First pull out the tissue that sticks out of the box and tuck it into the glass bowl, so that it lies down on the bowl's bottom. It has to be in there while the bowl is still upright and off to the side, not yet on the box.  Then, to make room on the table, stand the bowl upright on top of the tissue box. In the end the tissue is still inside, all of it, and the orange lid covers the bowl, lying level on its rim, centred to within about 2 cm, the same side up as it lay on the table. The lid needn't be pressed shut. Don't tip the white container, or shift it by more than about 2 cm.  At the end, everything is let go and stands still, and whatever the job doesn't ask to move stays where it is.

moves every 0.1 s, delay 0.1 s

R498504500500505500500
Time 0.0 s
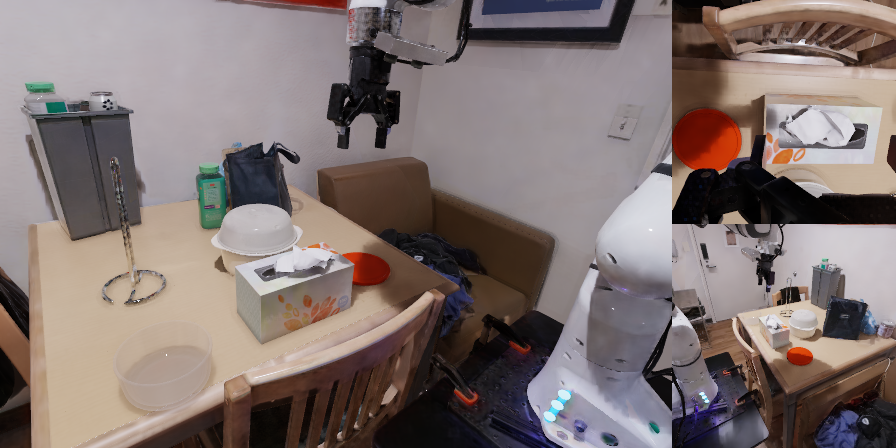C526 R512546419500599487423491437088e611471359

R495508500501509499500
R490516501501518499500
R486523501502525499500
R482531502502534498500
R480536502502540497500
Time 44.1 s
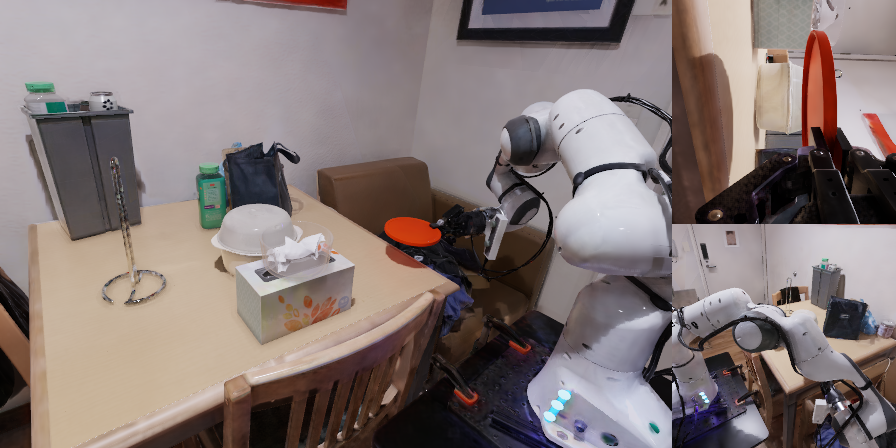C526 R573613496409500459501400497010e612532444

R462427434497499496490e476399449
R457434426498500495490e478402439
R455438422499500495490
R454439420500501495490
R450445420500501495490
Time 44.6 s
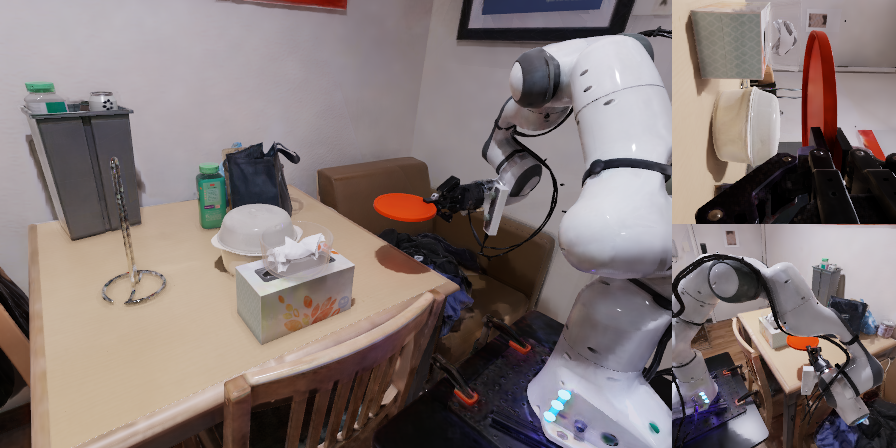C526 R559589478410503456498400497010e604503430

R447450421500501495490
R440462424500501495490
R434472428500502494490
R427484436500503495490
R423494442500504495490
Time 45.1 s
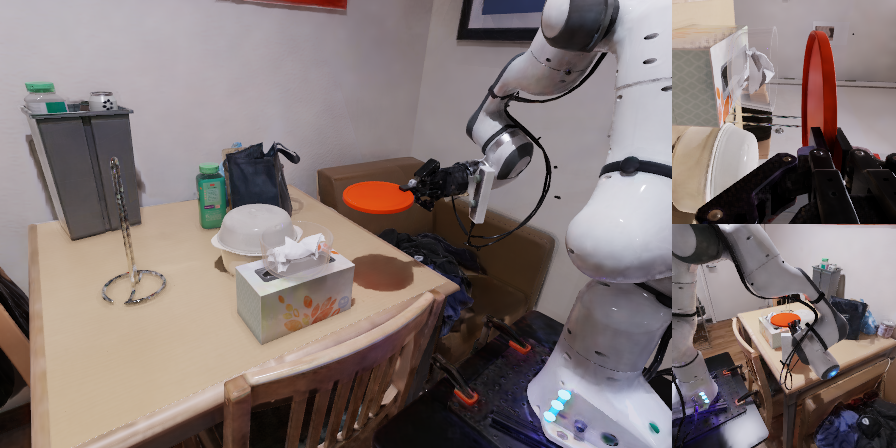C526 R537575454412508453494400494010e600483407

R423501447499504495490
R425505451499503495490
R438508459499503496490
R449510467499503497490
R462513475498503497490
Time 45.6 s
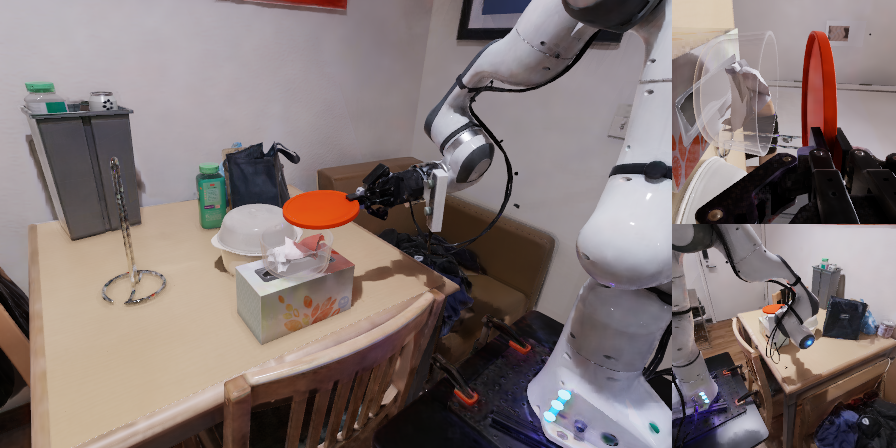C526 R507576436412513454489401492010e595477394

R469514480498503498490
R482511487498503499490
R491508493
R499506498
R502504500
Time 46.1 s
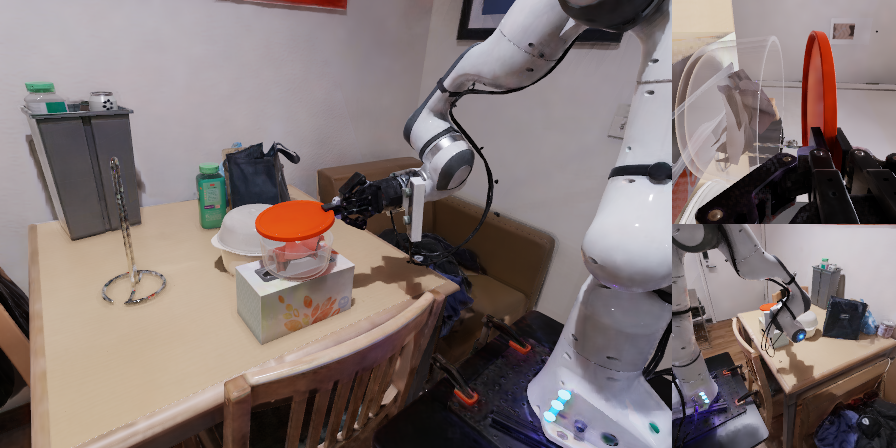C526 R496580430412514455488401494010e592478393

R502503499
R502502499
R502502499
R502501499
hold
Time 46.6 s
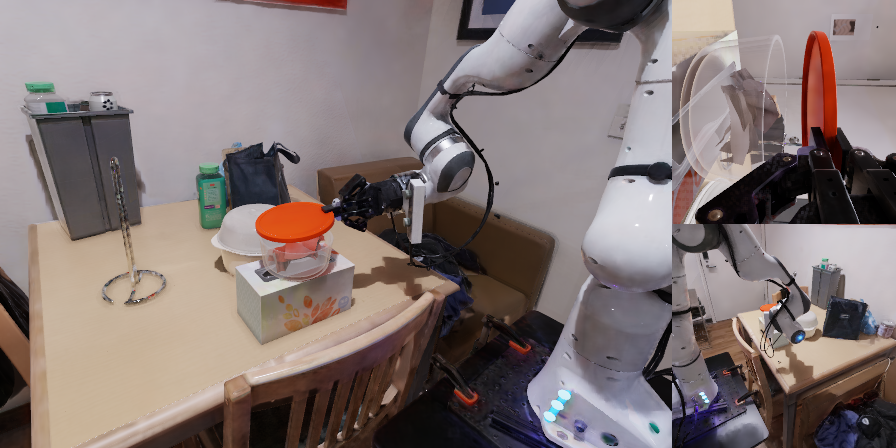C526 R496581430411514456487401494010e592478394

hold
hold
hold
R499498499
R499498499
hold
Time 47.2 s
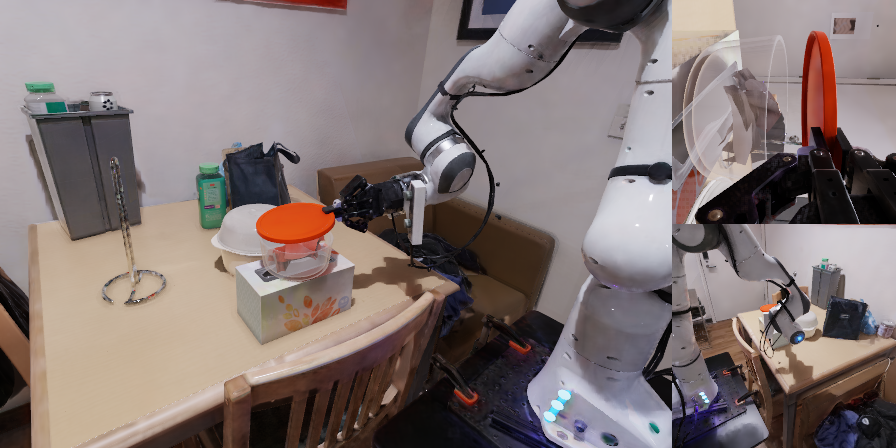C526 R497581430411514456487401494010e592478394

hold
hold
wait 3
R500507499
R500512499
R499516499
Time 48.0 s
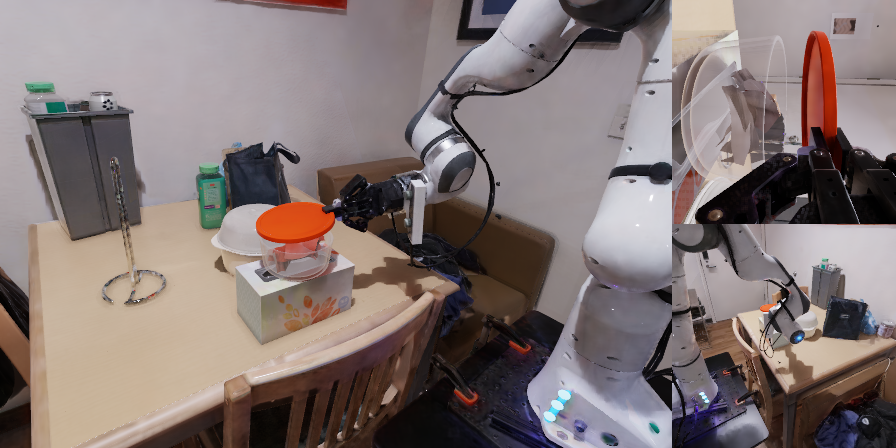C526 R497581430411514457487401494010e592478393

R498515500
R498515501
R497515502
R497515502
R497513502
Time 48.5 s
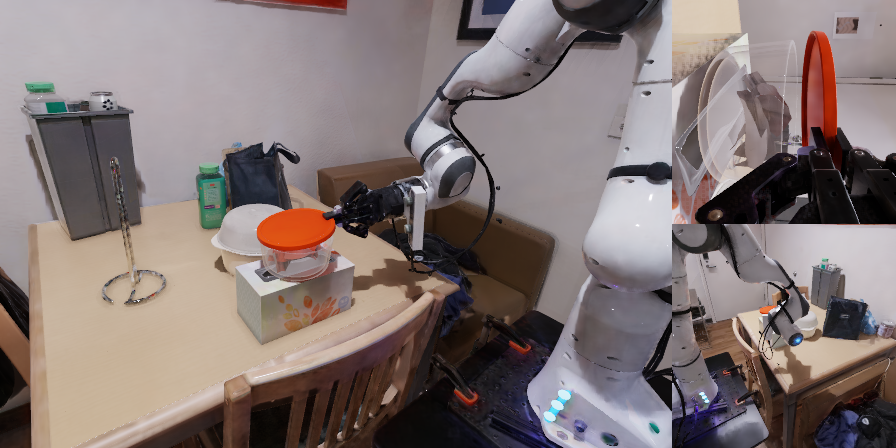C526 R497584429411514457487401494010e591479395

R497511503
R497508503
R499506505
R502505506
R502505506
R501505505
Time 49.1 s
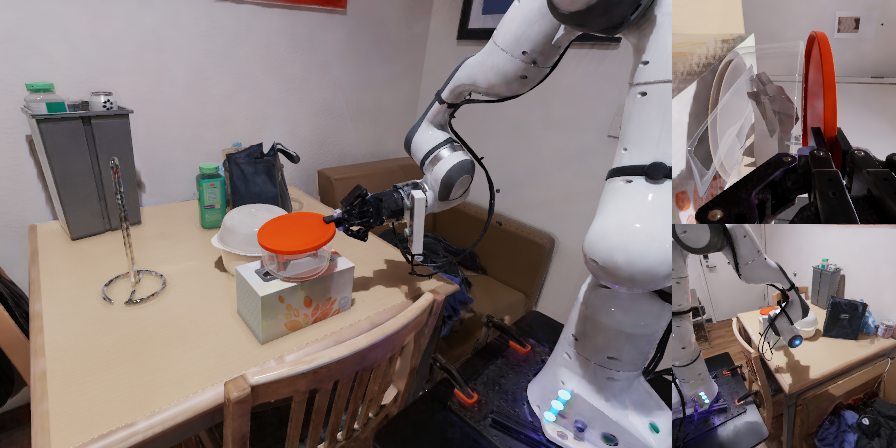C526 R497586429411515457487401494010e590479396

R501505504
R501505504
R501505504
R501505504
R500505504
R501504503
R500503502
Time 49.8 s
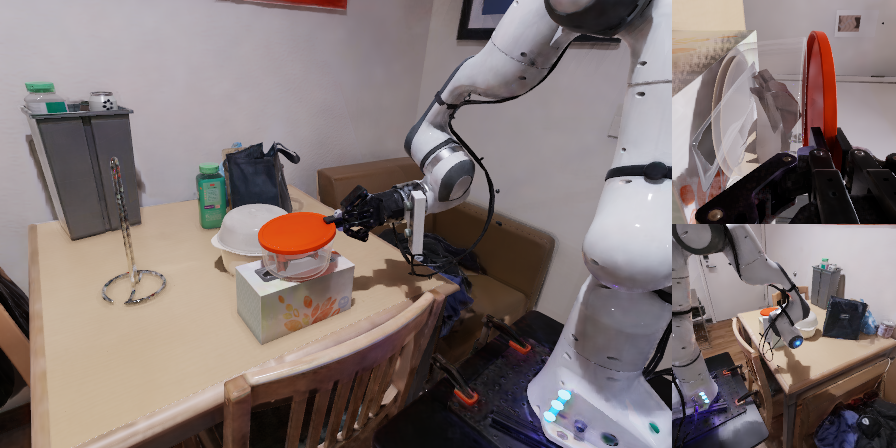C526 R498587430411515458487401494010e589480396

hold
hold
hold
R500498499501499500514
R500497499500500500511
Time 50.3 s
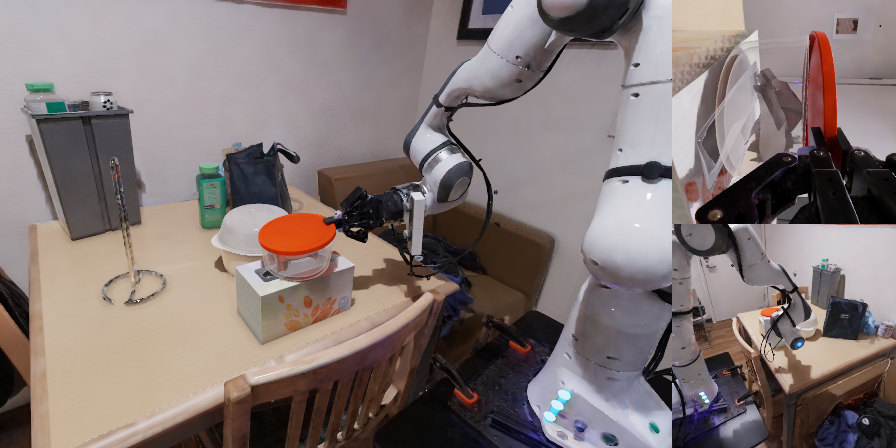C526 R498587431411514456488401494010e589481398

R500497499500500500511
R501501499
R507502501
R513501504
R517501506
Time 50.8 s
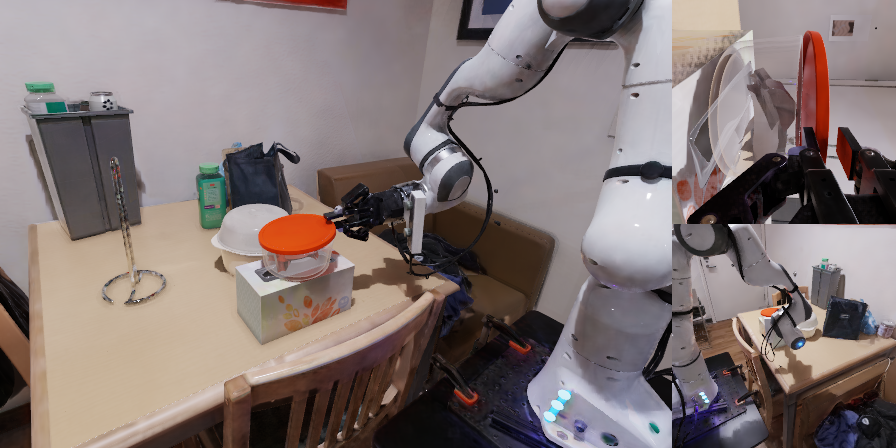C526 R498586431411513456489401494022e589480398

R520499508
R524493510500501499508
R528486510500500500508
R531480512500500500516
R532475513499500500511
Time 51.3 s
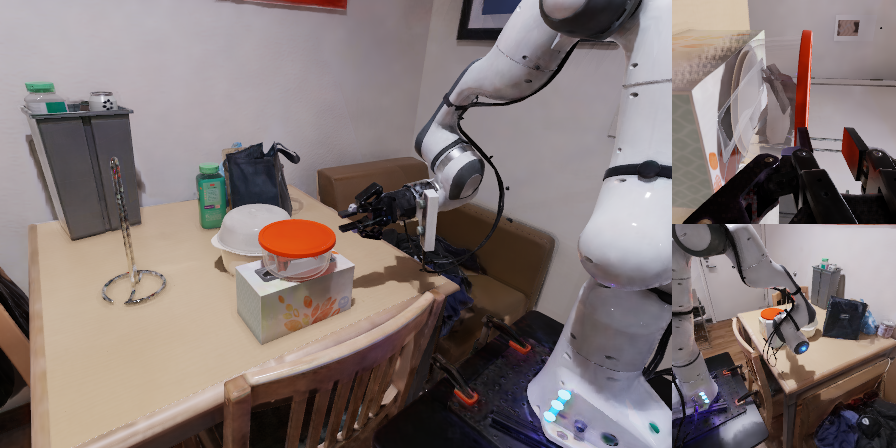C526 R507587436411515456487401493031e591480399

R522478508499501500508
R511482503
R502487497
R498490494
R498491494
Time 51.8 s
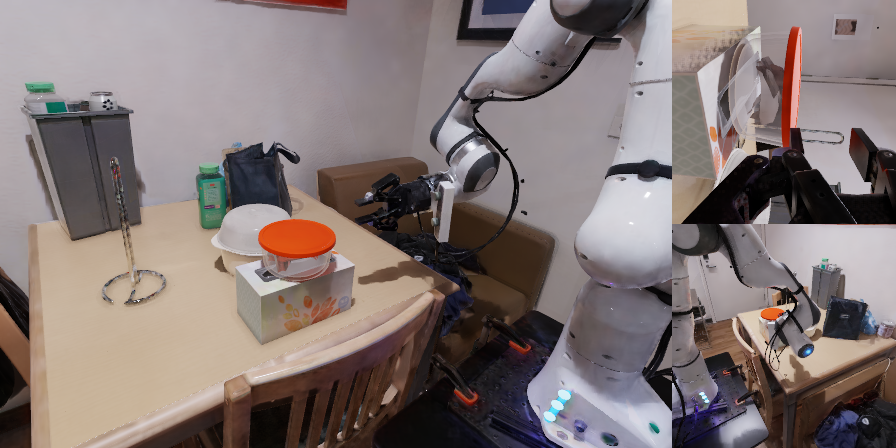C526 R514583440411514457488401492040e595479398

R498492494
R498492494
R499494494
R500497496
R501500498
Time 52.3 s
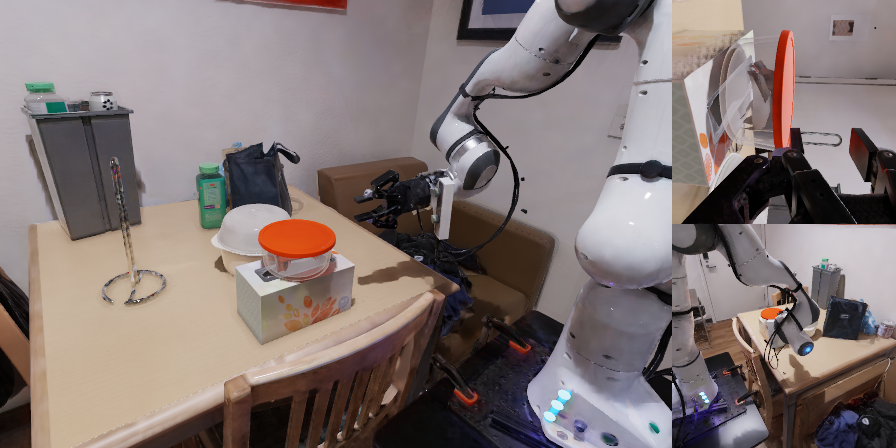C526 R513581438411514456488401494040e596478397

hold
R501503502
R500503503
R500503503
R500502503
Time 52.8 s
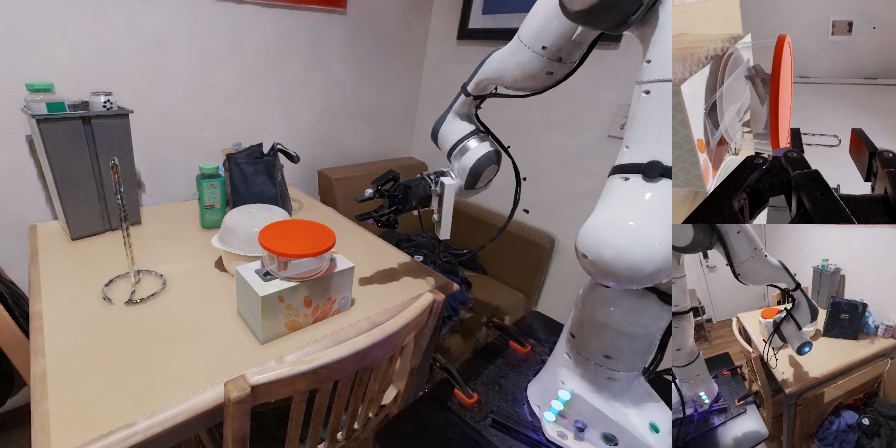C526 R513580438411514456488401494040e596478396

R499502502
R499501501
hold
hold
hold
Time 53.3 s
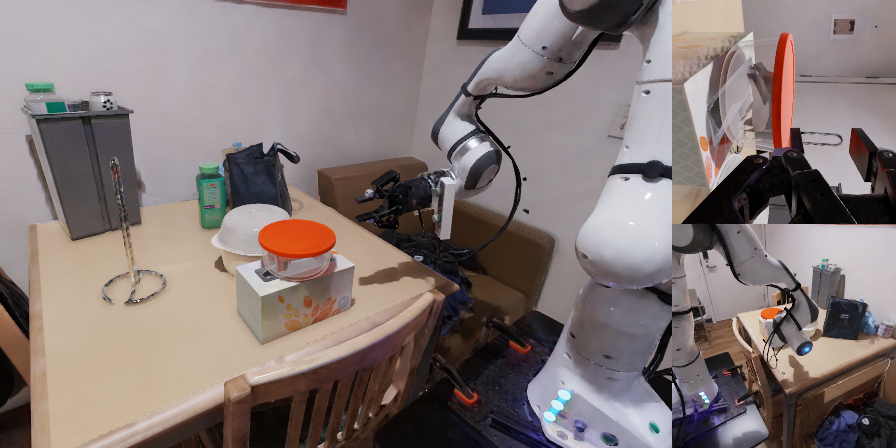C526 R514581438411514456487401494040e596478396

hold
hold
hold
hold
hold
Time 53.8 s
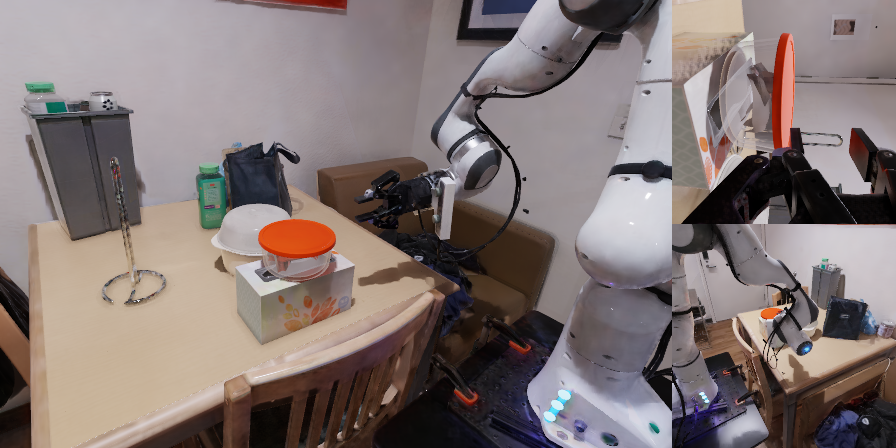C526 R513581438411514456487401494040e596478396

hold
hold
hold
hold
hold
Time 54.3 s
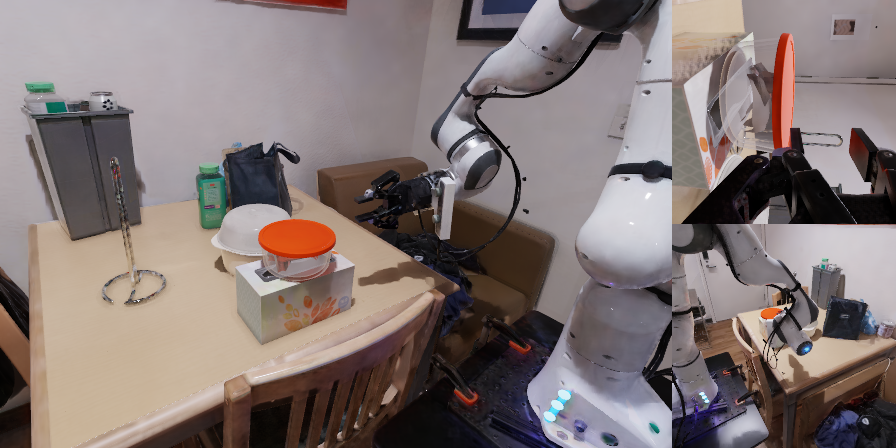C526 R513581438411514456487401494040e596478396

done
